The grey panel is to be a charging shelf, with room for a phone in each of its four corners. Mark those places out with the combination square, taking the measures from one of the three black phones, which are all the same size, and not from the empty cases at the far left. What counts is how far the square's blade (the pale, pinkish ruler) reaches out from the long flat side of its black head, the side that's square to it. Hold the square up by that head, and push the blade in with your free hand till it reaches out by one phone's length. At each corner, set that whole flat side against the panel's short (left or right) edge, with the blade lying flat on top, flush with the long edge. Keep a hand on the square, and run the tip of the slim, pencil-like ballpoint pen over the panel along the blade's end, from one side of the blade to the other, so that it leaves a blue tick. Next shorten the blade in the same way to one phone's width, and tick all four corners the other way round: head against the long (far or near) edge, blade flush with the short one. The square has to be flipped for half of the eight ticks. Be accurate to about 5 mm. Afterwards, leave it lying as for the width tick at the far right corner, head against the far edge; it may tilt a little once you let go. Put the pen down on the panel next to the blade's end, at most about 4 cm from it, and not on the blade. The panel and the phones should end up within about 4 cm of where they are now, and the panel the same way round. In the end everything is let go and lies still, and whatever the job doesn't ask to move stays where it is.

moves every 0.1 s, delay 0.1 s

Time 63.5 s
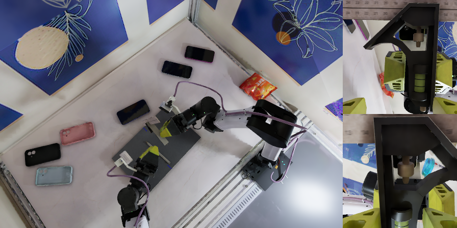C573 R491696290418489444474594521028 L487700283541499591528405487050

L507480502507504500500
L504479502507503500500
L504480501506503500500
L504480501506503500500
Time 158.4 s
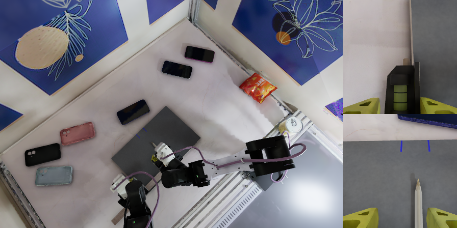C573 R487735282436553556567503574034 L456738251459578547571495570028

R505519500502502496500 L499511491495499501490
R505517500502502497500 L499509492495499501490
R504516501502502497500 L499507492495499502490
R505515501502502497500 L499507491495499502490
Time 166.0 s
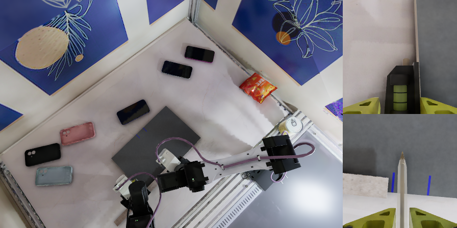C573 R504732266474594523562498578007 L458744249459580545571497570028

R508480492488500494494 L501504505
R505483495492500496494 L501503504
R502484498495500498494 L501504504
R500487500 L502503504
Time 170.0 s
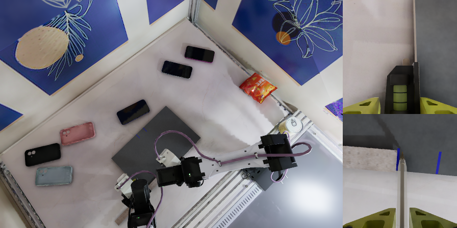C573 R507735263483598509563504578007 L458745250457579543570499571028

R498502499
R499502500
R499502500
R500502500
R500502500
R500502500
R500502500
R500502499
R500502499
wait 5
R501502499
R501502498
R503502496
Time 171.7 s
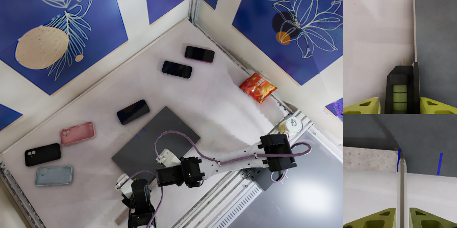C573 R507735263482598509563504578007 L458745250457579543570500571028

R505502495
R507502493
R509501491
R511501490
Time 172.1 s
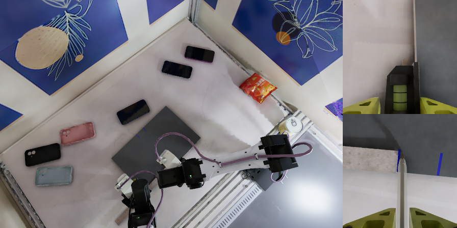C573 R507735263481598511562503578007 L458745250457579543570500571028

R512501488497500498494
R512501488497500497494
R512500489496500497494
R512500489495500497494
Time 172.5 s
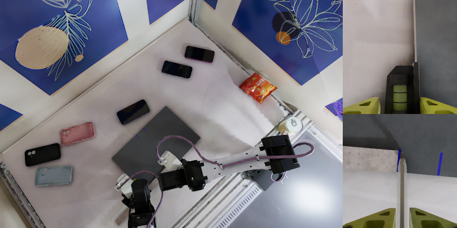C573 R507736262479597514563503578007 L458745250457579543570500571028

R511499489495500497494
R511499490495500497494
R511499490495500496494
R511499490495499496494
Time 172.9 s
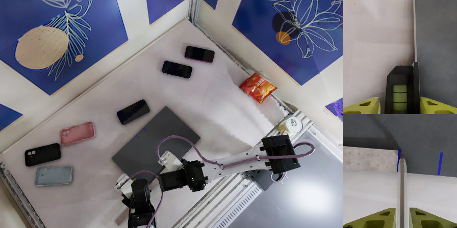C573 R507736262478597514563503578007 L458745250457579543570500571028

R511499490495499496494
R511498490495499496494
R510498491496499496494
R509494494497499496494
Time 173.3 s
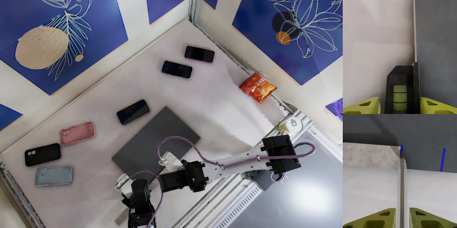C573 R508735261479597512563504577007 L458745250457579543570500571028

R508490497498499497494
R509482499498499497494
R508474503
R505468508 L500498501
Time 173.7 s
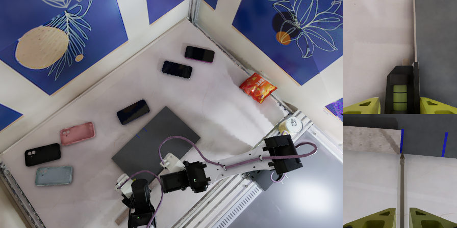C573 R511735259483598508563505578007 L458745250457579543570500571028

R498462513503501504494 L500496501
R489463514504501508494 L499489501
R485469515505501509494 L499483500
R484477514505501508494 L499479500
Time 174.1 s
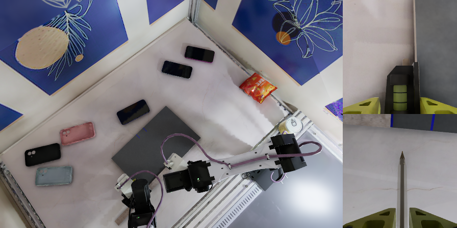C573 R516730258489599504562504578007 L458745250457579543570500571028

R483480514506501508494 L498476499
R482481514506501509494 L498476499
R481481514506501510494 L498477498
R481482514505501510494 L498480496
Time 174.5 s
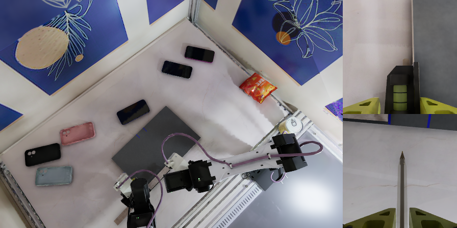C573 R516729258490599505562503578007 L457741251456579544570499571028

R482483512505501509494 L499483493
R485487512505500508494 L500487492
R490492511505500505494 L499487493
R494498508504500503494 L499487493
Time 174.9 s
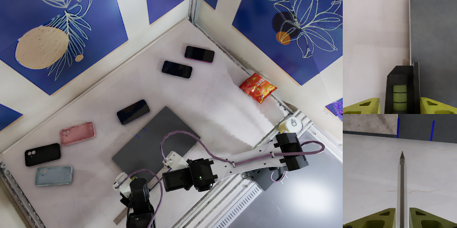C573 R513725259484599506562505578007 L457738251456578544570499571028

R495500504503500502494 L499488494
R496500502 L499488494
R497500500 L499490495
R498501499 L499490495
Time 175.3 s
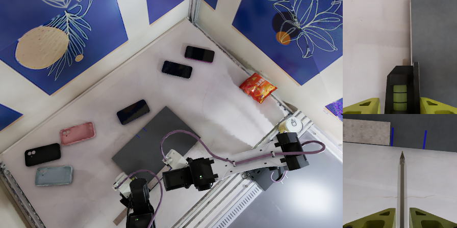C573 R513725261483598510562503578007 L457738251456579544570499571028

R498500498 L499490495
R498501498 L499490495
L499491496
L499495497
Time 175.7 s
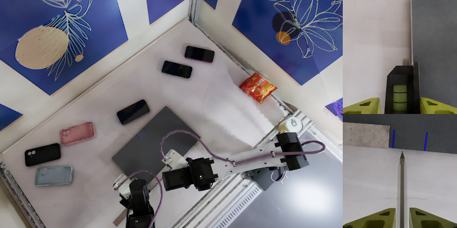C573 R512724261482598510562504578007 L457736250456578545570498571028

L499500498
L500502498
hold
hold
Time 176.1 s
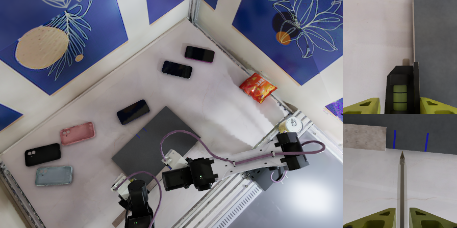C573 R512724261482598510562504578007 L457735249457579544570499571028

hold
hold
R500502501500500501494 L499498502501501501490
R499503503501500502494 L499497503501502501490
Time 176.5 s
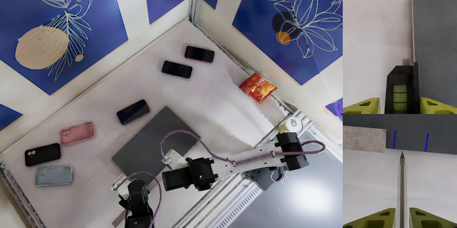C573 R512724261482598510562504578007 L457735249457579544571499571028

R496506508505500506494 L497492509501508501490
R494509513508499509494 L496487514501513501490
R492512521513499513494 L494482524502519501490
R486509526516498518494 L495479532502524501490
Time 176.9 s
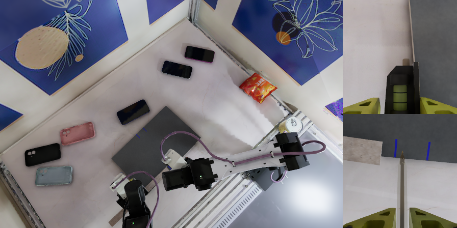C573 R510727263477597513562504578007 L456734251460579546575500566028

R480506529518498522494 L497482539502528501490
R476504530519497525494 L498488543500531501490
R473502529519497525494 L500496546498532500490
R472500529519498526494 L501497548499532500490
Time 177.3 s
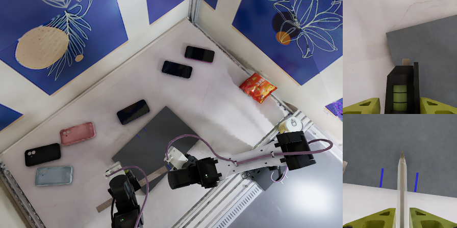C573 R508733270462589526559502581007 L452727261470577556588500547028

R475494523515499522494 L504499537499525499490
R476492523514499521494 L506500537499524499490
R476491523514499521494 L506502538498524498490
R481494521512500518494 L505505534498520498490
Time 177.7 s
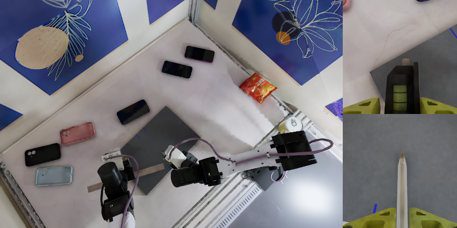C573 R502735275446576536556501583007 L450724274482577561597502525028

R483496520512500516494 L503505535499520498490
R482497519512500516494 L504507535498520497490
R485504518511500514494 L504509536498519497490
R489510517510501511494 L505510533498517497490
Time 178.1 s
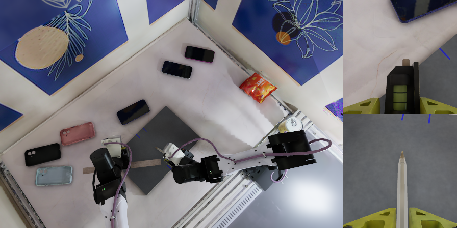C573 R497734280435564542555501584007 L449722286492578563600503508028

R493516513508501508494 L508512521498514496490
R495519510506501506494 L509513514498511495490
R498522508504501505494 L509513507498508495490
R500523507503501503494 L508512504498506496490
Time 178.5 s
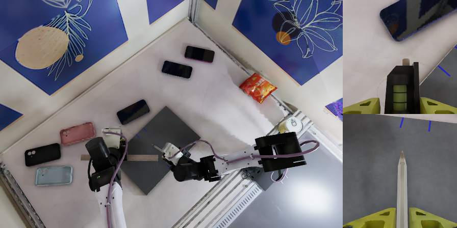C573 R494739282431557545554500584007 L448722293499578563600504498028

R501518507502501503494 L507511503498504496490
R502513506502502502494 L506511504499503496490
R503509506502502502494 L506511504499503496490
R504509506 L506511504499503496490
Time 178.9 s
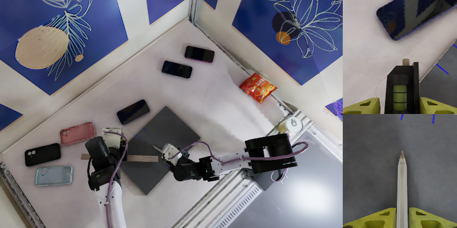C573 R493743282430555545554500584007 L449723293500578562600503495028

R505509506 L505509503499502496490
R506509506 L504504502
R507509506502501499527 L502500502
R507509506502501499527 L501498502
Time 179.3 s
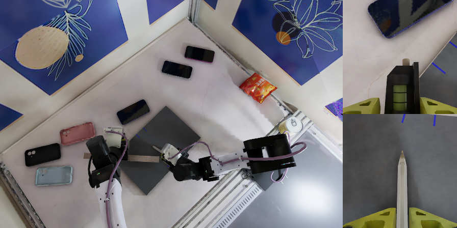C573 R493743282429554545554501584010 L450725293504579561600500493028

R506508505502501499519
R503504504
R501501502
hold
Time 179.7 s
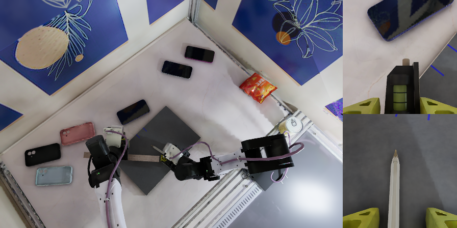C573 R494745283430554547555499584033 L450725294504579562600500493028

R501499500
R500497500
R501489499
R501481499
R501475499501500498500
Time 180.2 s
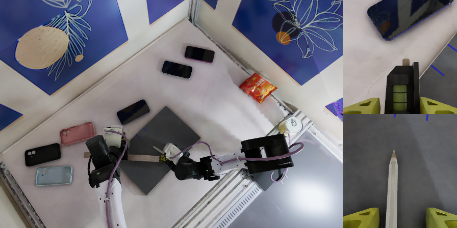C573 R494745284430554547555499583033 L450725294505579561600500493028

R500469497503500497500
R498470494507499493500
R498474492511499490500
R500480489515498485500
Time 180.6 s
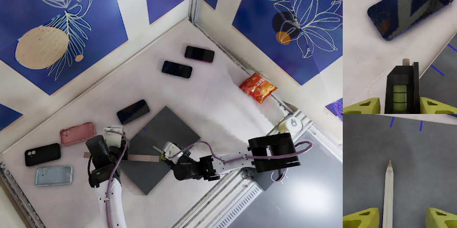C573 R494740284432554550556494583033 L450725294505579561600500493028

R503483488517497482500
R505485491519498479500
R508490493521498477500
R510495495522498475500
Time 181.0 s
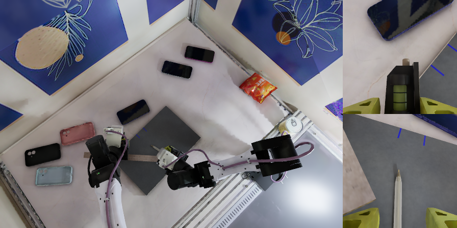C573 R492734281438554556552475582033 L450725294505579561600500493028

R512499496523498474500
R513498499523499474467
R512495500523499474467
R511494501523499476488
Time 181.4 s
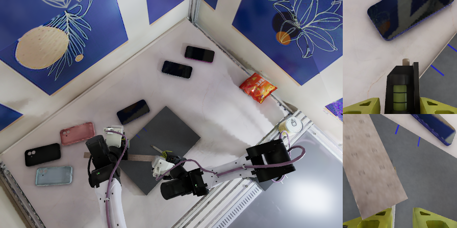C573 R492734279447554566544450575006 L450725294505579561600499493028

R511494501522498476500
R512494501520498478500
R511494501518498481500
R510493501514499484500
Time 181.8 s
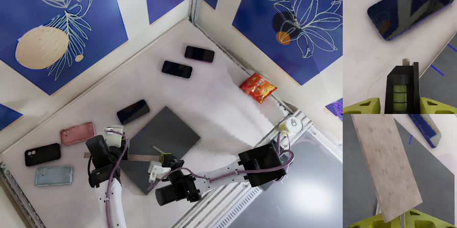C573 R493733280456550575532431565000 L450725294505579561600499493028

R509493501512499487500
R508493500509499490500
R507493499507499492500
R506494497505499493500
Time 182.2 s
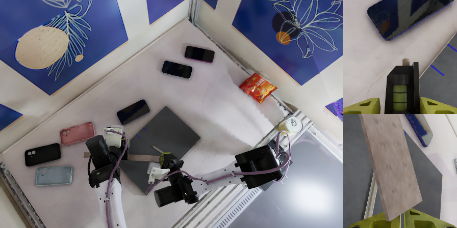C573 R494733281459547578526424559000 L450725294505579561600499493028

R505495497504499494500
R504495497504499495500
R505496497503499495500
R505498499503500496500
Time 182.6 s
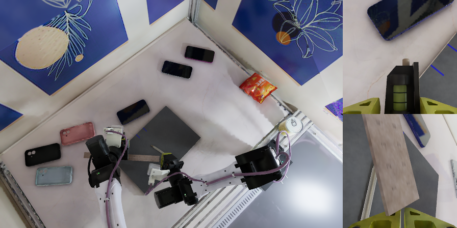C573 R494732280460546579524422558000 L450725294505579561600499493028

R504500501502500497500
R503501501
R502501501
hold
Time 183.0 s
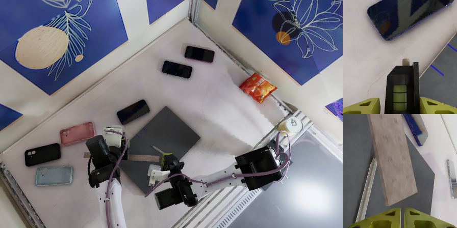C573 R495731280461545580521420556000 L450725294505579561600499493028

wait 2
R499500501
R497500501
R494499501
R490499502500500500500
R485498502
R483497502501499499500
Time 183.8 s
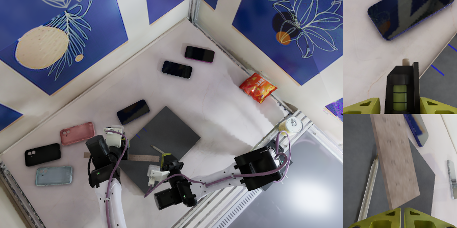C573 R494732279461545580521420556000 L450725294504579561600500493028

R482497503
R481497505
R479498506
R476496505 L502500500
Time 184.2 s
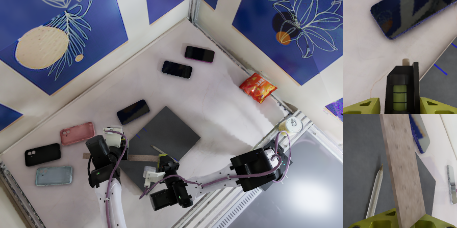C573 R490732279461545580518418555000 L449725293502579561600501495028

R474495505 L504499501
R474495505499501503500 L507499501501503498490
R473495505498501503500 L507499502501503498490
R473495505498501503500 L507499501501503498490
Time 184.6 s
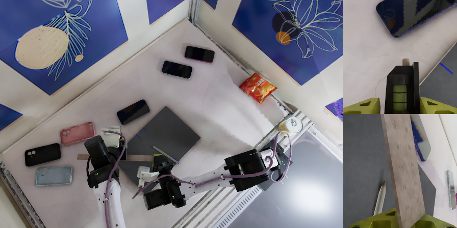C573 R484732279462545581517418554000 L448725293501579561600502496028

R479495505498500503500 L507499501501502498490
R481496505498500503500 L506499501
R482497505498500503500 L505500501
R480497505498501504500 L504500500
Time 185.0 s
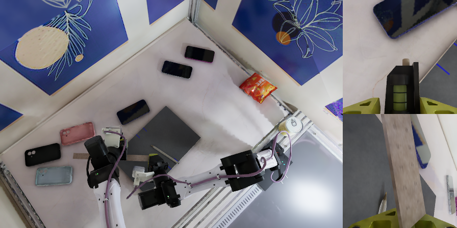C573 R480732279462545581516417554000 L448725293503579561600500495028

R480497505498501504500 L503500500
R481498505498501503500 L502500500
R483498505498500503500 L502501500
R485498505498500503500
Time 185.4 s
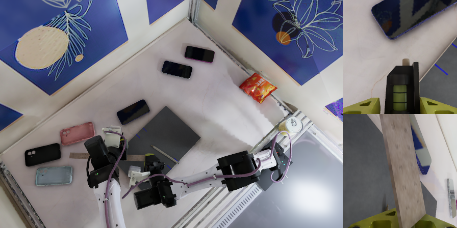C573 R476731279462545581517417554000 L449725293504579561600500494028

R486498505498500503500
R486498505497500504500
R487498505497501504500
R488498504497501504500
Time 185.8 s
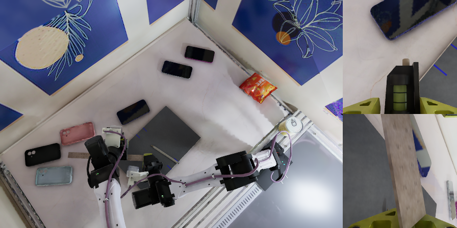C573 R475731280462545581517417553000 L449725294504579562600500494028

R488498504497501504500
R490498504497500504500
R491498504497500504500
R491498503497500504500
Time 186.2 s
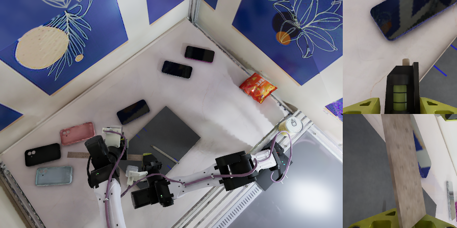C573 R475731280462545581516417553000 L449725294504578562600500494028

R491498502497500504500 L500502498
R492498501497500504500 L500502497
R494498500498500503500 L500502497
R496498500 L500502497
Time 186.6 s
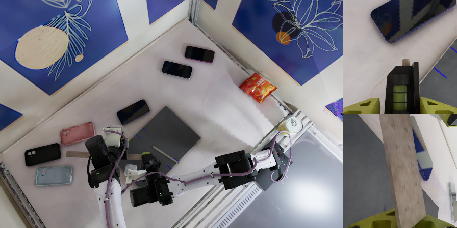C573 R473732281461546580517418555000 L449724294504578563600500494028

R498497500 L500502497
R499497500 L500502497
R499497500 L500502497
R499497500 L500502497
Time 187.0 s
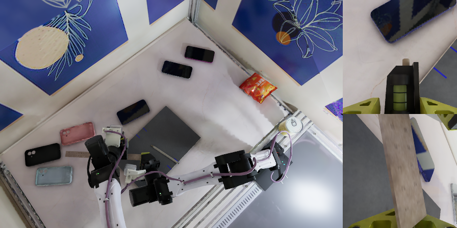C573 R472732281461546580518419556000 L449725294504578562600500494028

R499497500 L500502497
R500497500 L500502497
R500498500 L500502497
R500498500 L500502497
R500498500 L500502497
R500498500 L500502497
R500498500 L500502498
R500498500 L500502498
R500498500 L500502498
L500501498
R500498500
R504498500
R507498500
R515499499
R523499499
R529498499500500501500
R531493500499500502500 L495493505503501502490
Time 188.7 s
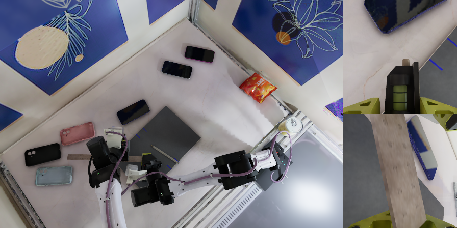C573 R474734281461546580519419556000 L451728291506581558600497494028

R527491498494500505500 L489488512507504504490
R524496499491500507500 L487487514508507504490
R522502498486500510500 L487490515508513504490
R521507497482499512500 L484493515508517504490
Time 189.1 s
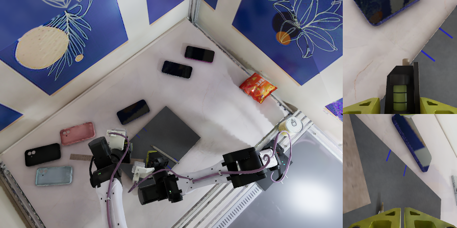C573 R480731282458544579528423558000 L453728290509582557599496489028

R519510495478498514533 L482498515507522503490
R517510496476498516533 L483504513506525503490
R515510495475497516521 L487508512504527502490
R514511493475497517500 L490509510504529501490
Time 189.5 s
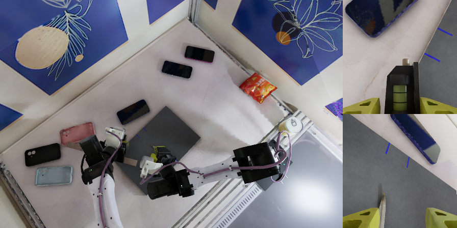C573 R485732284452549573540438568032 L450729293519580557595499469028

R514511491474497517500 L492509509503528501490
R514512489474497517500 L493510506503528500490
R514511489475496516500 L494510503502525499490
R513511488475496516500 L495511501502522498490
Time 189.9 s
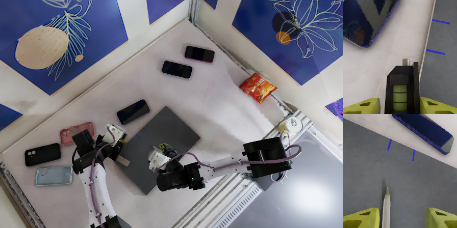C573 R488733285443552564552462577033 L448732296532580550584501445028

R512510488477496515500 L496511499501517498490
R511509487479496513500 L497512498501514498490
R509509487482495510500 L497514499501510497490
R509510487485495508500 L496515500501506497490
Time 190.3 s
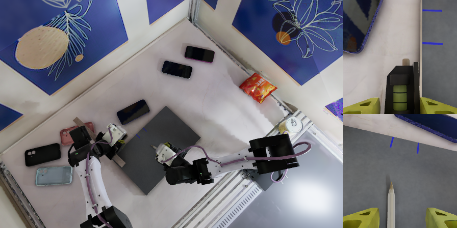C573 R490735285436552556557484580033 L448736296540580544573501432028

R508510488488495504500 L495513500501503497490
R509512488490494502500 L494510500501501497490
R509514489492494500500 L494508501502500497490
R511518490493494499500 L494508501501500497490
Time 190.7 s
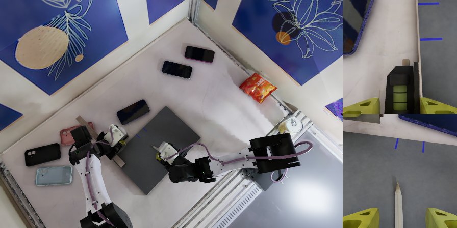C573 R490735284432551553559495581033 L448739296541581542570502429028

R510519490494494497500 L494509500501500496490
R510521490495494496500 L494509500501499496490
R511524490496494495500 L494509500501499496490
R512526490496494494500 L494508500501499496490
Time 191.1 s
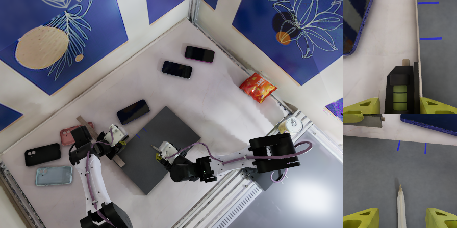C573 R490735284430549552559499581033 L448739296542580542570502428028

R513527490497494493500 L494508500501499496490
R514528490497494492500 L495508500501499496490
R514527491497494492500 L494508500501499496490
R515527490497494491500 L495507500
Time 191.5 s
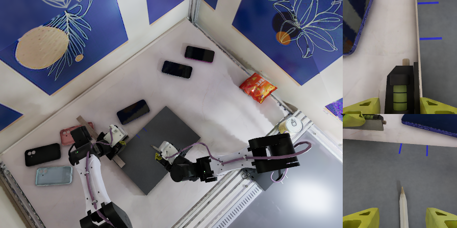C573 R489735284429548551559501581033 L448739296543580543570501428028

R514527491497494491500 L496504501
R512524491497494492500 L499499503
R508516492498495494500 L501497504
R504509495499497496500 L500497503
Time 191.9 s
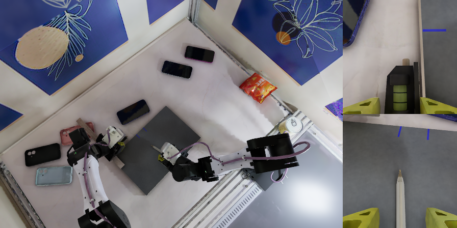C573 R492740283430552548556500583033 L447742295544579543571499429028

R502504497 L500497503
R502502500 L500498502
R502502501 L500498502
R502501501 L500498502
